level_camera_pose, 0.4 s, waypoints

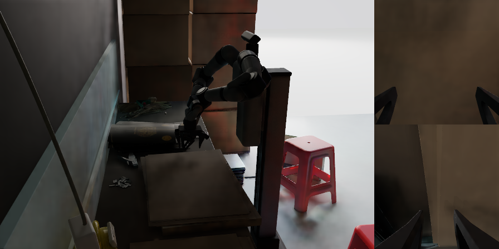R -15 792 1825, -27 96 -4, 14 0 -99, 35. L 12 699 1622, -2 100 -1, 99 2 11, 89. Camera 872, 0 34 94, 100 0 0
R496698706473596496514500401035 L503675655498600499599502511089

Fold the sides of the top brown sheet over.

R499701705474596495515498401036
